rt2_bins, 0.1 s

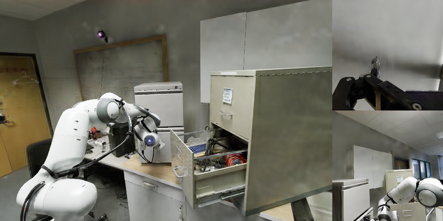R 781 182 270, 81 47 -36, 31 18 93, 88. Camera -173 -562 784, 81 54 -23, 55 -84 -5

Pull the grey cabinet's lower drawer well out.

0 122 124 129 128 128 128 0
